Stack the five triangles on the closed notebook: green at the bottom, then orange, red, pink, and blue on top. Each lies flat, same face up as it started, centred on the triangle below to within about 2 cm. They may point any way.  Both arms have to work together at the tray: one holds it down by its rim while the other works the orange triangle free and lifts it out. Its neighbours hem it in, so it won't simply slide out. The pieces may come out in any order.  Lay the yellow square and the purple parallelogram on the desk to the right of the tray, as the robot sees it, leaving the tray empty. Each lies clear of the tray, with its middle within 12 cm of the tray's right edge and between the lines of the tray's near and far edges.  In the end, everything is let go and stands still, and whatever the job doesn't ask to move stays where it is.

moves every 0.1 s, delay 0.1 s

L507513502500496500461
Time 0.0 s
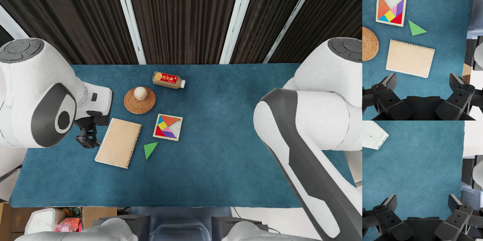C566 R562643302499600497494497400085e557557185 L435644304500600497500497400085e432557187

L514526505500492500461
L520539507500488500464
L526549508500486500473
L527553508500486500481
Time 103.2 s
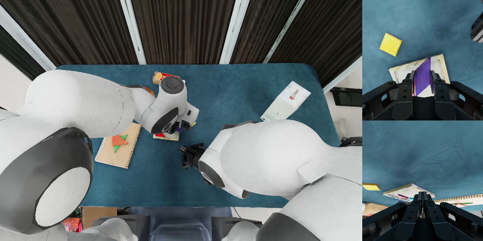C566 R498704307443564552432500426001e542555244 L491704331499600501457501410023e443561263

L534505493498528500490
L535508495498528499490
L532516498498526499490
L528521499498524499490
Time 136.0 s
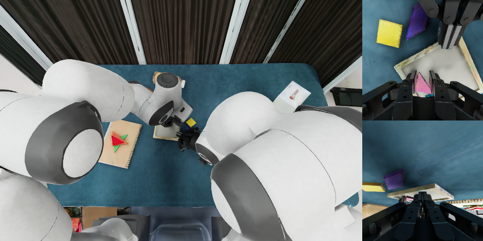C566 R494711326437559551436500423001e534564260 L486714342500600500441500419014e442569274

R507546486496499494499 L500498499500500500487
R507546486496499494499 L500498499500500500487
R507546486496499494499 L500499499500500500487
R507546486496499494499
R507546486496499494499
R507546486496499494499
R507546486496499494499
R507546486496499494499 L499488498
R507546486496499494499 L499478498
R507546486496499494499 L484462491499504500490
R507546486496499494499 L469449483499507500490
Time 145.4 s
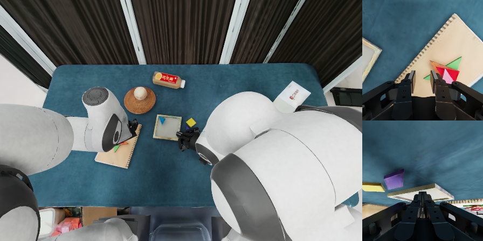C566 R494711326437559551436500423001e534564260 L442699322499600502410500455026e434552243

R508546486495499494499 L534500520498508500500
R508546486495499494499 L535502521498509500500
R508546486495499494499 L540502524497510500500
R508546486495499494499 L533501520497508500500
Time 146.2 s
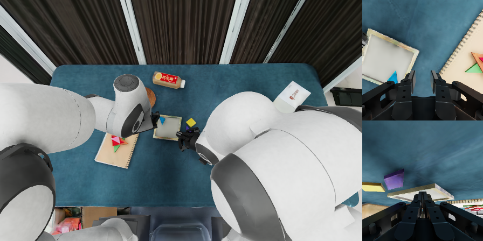C566 R494711326437559551436500423001e533564260 L462700332500600502404500472026e435556253

R508546486495499494499 L528510518497507500500
R508546486495499494499 L522512515498506500500
R508546486495499494499 L518513514498506500500
R508546486495499494499 L515512513498505501500
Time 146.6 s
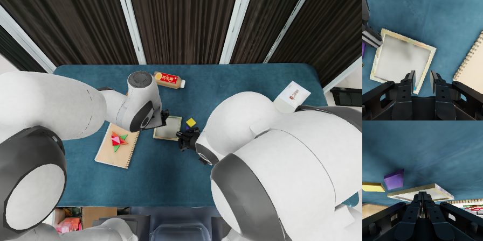C566 R494711326437559551436500423001e533564260 L469703336500600501402500479026e436559260

R508546486495499494499 L513510512499504501500
R508546486495499494499 L511508512499503501500
R508546486495499494499 L509506511499503501500
R508546486495499494499 L508505511499503500500
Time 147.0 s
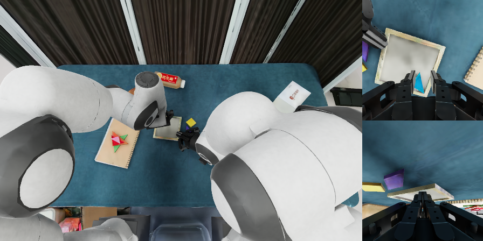C566 R494711326437559551436500423001e533564260 L473706337500600501402500482026e436561265

R508546486495499494499 L507505510499503501500
R508546486495499494499 L506505510499503501500
R508546486495499494499 L504503509
R508546486495499494499 L503501507
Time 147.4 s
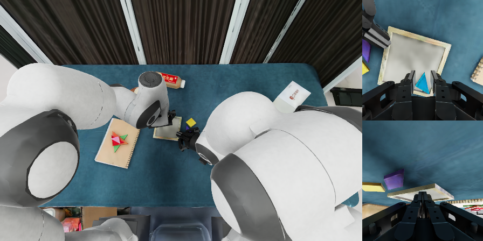C566 R494711326437559551436500423001e533564260 L475708338500600500401500485026e437563267

R508546486495499494499 L501499507
R508546486495499494499 L500498506
R508546486495499494499 L499497506
R508546486495499494499 L499497505
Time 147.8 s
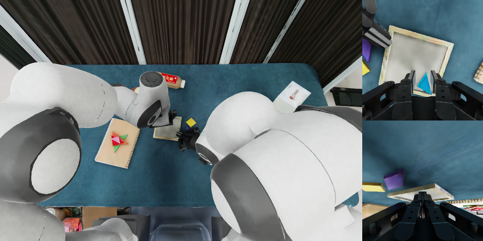C566 R494711326437559551436500423001e533564260 L475708339500600500401500485026e437563268

R508546486495499494499 L500498505
R508546486495499494499 L500499503
R508546486495499494499
R508546486495499494499
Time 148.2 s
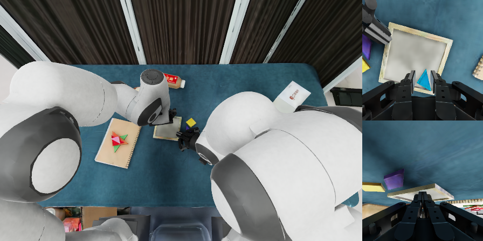C566 R494711326437559551436500423001e533564260 L475708340499600500401499486026e437564268

R508546486495499494499
R508546486495499494499
R508546486495499494499
R508546486495499494499
R508546486495499494499
R508546486495499494499 L499504500501501500500
R508546486495499494499 L498507500501503500500
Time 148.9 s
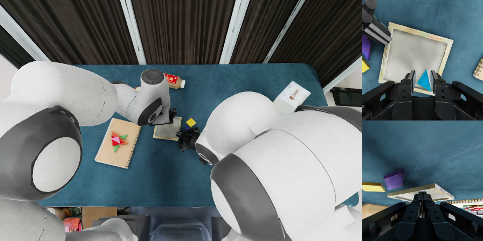C566 R494711326437559551436500423001e533564260 L475708340499600500401499486026e437564269

R508546486495499494499 L498510500501504499500
R508546486495499494499 L499512501
R508546486495499494499 L500512502
R508546486495499494499 L501511503
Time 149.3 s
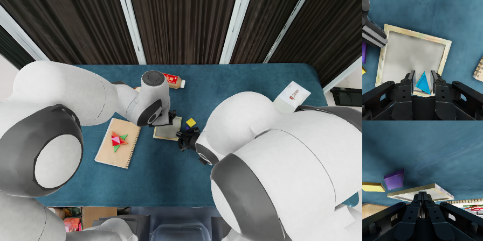C566 R494711326437559551436500423001e533564260 L474711339498600499401498488026e436565270

R508546486495499494499 L501510504
R508546486495499494499 L502508505
R508546486495499494499 L502506505
R508546486495499494499 L502505505
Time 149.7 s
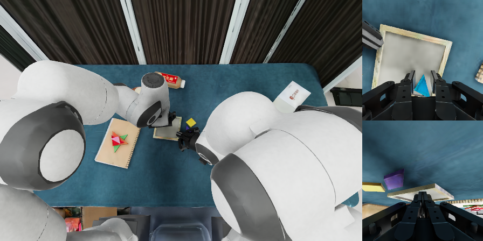C566 R494711326437559551436500423001e533564260 L474713339498600498401498489026e436566271

R508546486495499494499 L502503505
R508546486495499494499 L502503504
R508546486495499494499 L502502504
R508546486495499494499 L502502504
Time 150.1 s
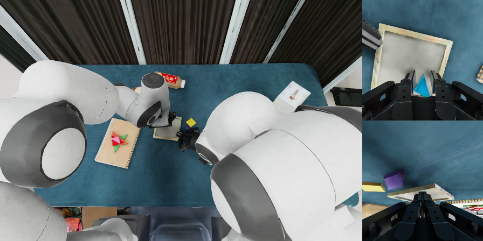C566 R494711326437559551436500423001e533564260 L474713339499600499401499489026e436566272

R508546486495499494499 L502502503
R508546486495499494499
R508546486495499494499
R508546486495499494499
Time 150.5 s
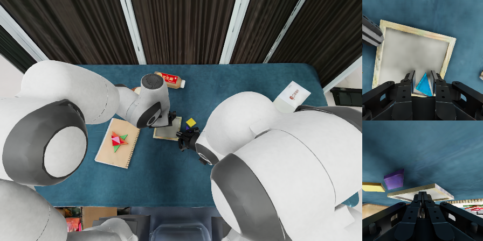C566 R494711326437559551436500423001e533564260 L475714340500600500401500489026e436567272

R508546486495499494499
R508546486495499494499
R508546486495499494499
R508546486495499494499
R508546486495499494499
R508546486495499494499
R508546486495499494499
R508546486495499494499
R508546486495499494499
R508546486495499494499
R508546486495499494499
R508546486495499494499
R508546486495499494499
R508546486495499494499
R508546486495499494499
R508546486495499494499
R508546486495499494499
R508546486495499494499
R508546486495499494499
R508546486495499494499
R508546486495499494499 L499498500500499501474
R508546486495499494499 L499499500500499501474
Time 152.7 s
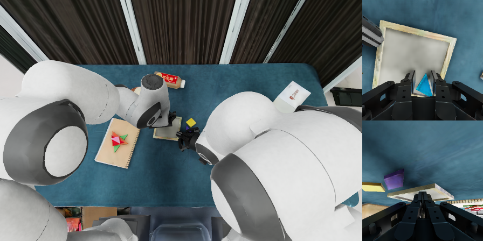C566 R494711326437559551436500423001e533564260 L475714340500600500401500489023e436567272

R508546486495499494499 L500499499500499501477
R508546486495499494499 L500499499499500500486
R508546486495499494499 L501500499499500500488
R508546486495499494499 L500500499499499500488
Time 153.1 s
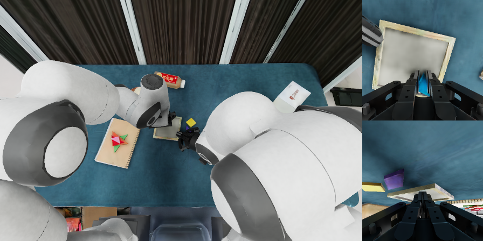C566 R494711326437559551436500423001e534564260 L475714340500600500401500489012e436566272

R508546486495499494499 L500500499499499500488
R508546486495499494499
R508546486495499494499
R508546486495499494499
R508546486495499494499
R506534489495499494499 L500489498
R505522491495499494499 L500478498
R504510494495499494499 L488465492500498500490
R502499496495499494499 L476455486500498500490
R503492495496499495499 L463458479500497500490
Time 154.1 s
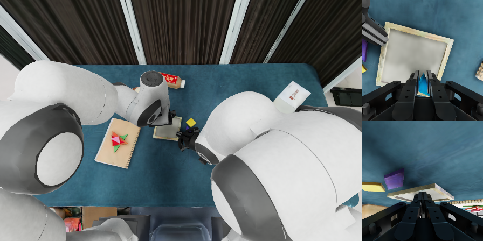C566 R493711326439561550437500422001e534564260 L474707340500600499401500486012e436563267

R504486494497500497499 L455464475
R503481493 L456473474501498501490
R510473489 L457483473501498501490
R518466483 L458490472501498500490
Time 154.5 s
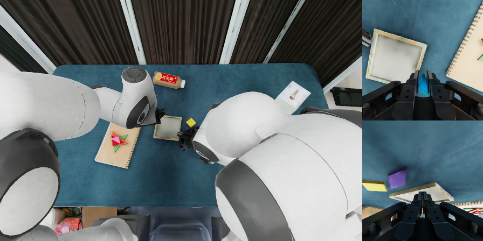C566 R495710326441565548437500423001e536562257 L461698334499600500402499481012e435556255

R524464480 L462495474500498500490
R530460479502500501540 L460497475501498499490
R533457479502501502540 L459498477
R532459480502501502540 L460498480503499499490
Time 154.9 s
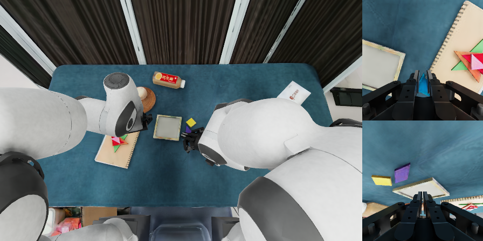C566 R502702321441566547437500422012e542557249 L450697326499600497402499478012e435553247

R523467485502501502540 L458498481503498500490
R514476489502500502540 L457498480503498500490
R506484493502500502540 L459498482503498500490
R503491495501500502540 L463501484504498500490
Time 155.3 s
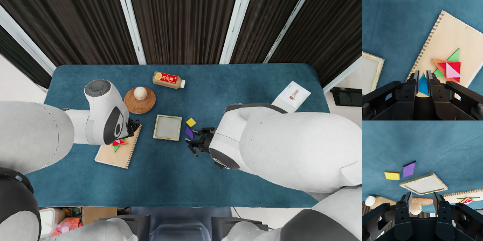C566 R507696318441565548437500422045e548553242 L437697319499600496403498474012e435552241

R502494497501500501540 L468503487504499500490
R502495498501500501532 L474505490504499499490
R502495499501500501524 L479505492503500499490
R501495499501500501515 L483505495503500499490
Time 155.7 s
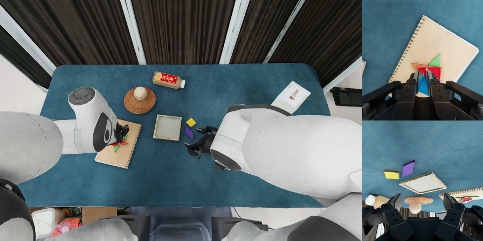C566 R507695317441565548437500422078e550552240 L429698315499600497404499471012e434551238

R500496499501500501507 L486503498503500500490
R499497499 L491505501503501500490
R498499499 L494507502503501500490
L496509503503502500490
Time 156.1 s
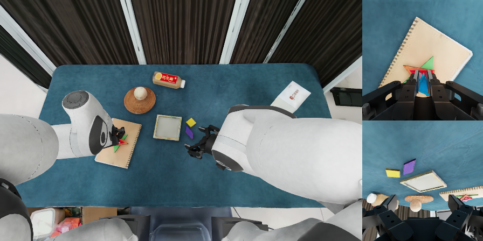C566 R508694317440564548437500423085e551552239 L426699313500600497405499470012e434551238

L496512504503502500490
L496513504503502500490
R500502501 L496512505502502500490
R500502501 L496510505
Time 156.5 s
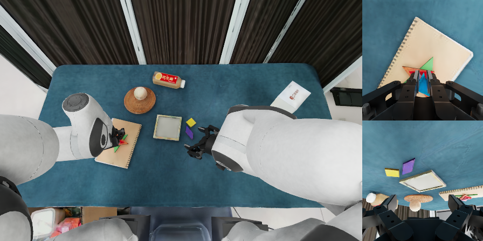C566 R507694317440564548437500422085e551552239 L426701312500600498405499470012e433551239

R500501501 L496508506
R500502501 L496506507502502500490
R500502501 L497506507503502500490
R500502501 L497506506
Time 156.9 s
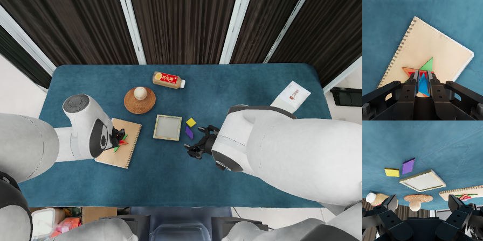C566 R507694317440564548437500422085e551552239 L426701313499600499404499471012e433551240

R500502501 L498505504
R501502501 L499503502
R501502501
R501502501 L500499501
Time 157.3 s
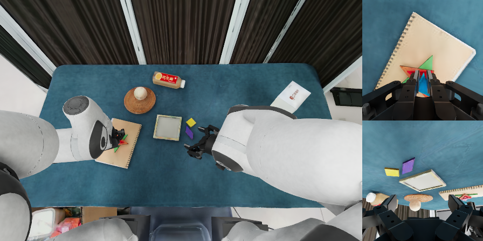C566 R507694317440564548437500422085e551552239 L426703313500600500404500471012e431552242

R500502501 L500498502
L500498501
L500498501
hold
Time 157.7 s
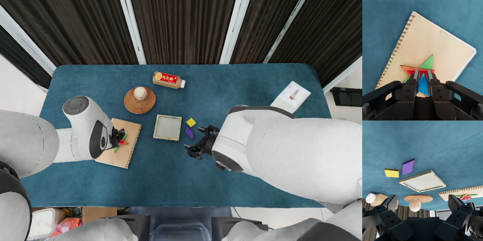C566 R507694317440564548437499422085e550552239 L425703314500600500404500472012e431552242

hold
R500499502
R500499502
hold
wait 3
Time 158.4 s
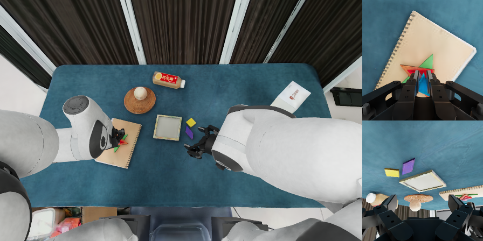C566 R507694317440564548437500422085e550552239 L425703314500600500404500472012e431552243

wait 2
L502500498
L503502497
L503504497
L503507497
L503508497
L503510497
L503510497
L503510498
L503508499
L502507500
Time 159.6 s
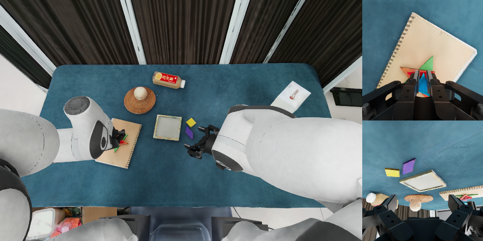C566 R507694317440564548437500422085e550552239 L426704313500600499404500473012e431552243

L502506500
L502506500
L502506499
L501505499
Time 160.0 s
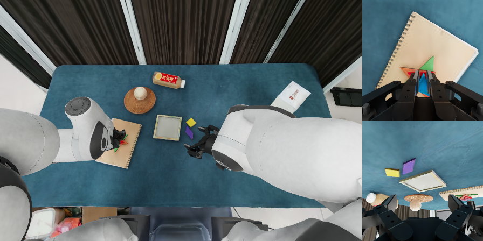C566 R507694317440564548437500422085e550552239 L426705314500600500404500473012e431552244

L501503499
hold
hold
hold
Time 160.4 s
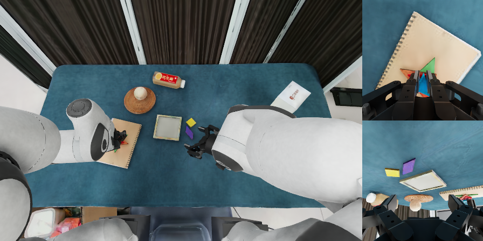C566 R507694317440564548437500422085e550552239 L426706313500600500404500472012e430553245

hold
hold
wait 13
L500500499499500500522
L500500499499500500522
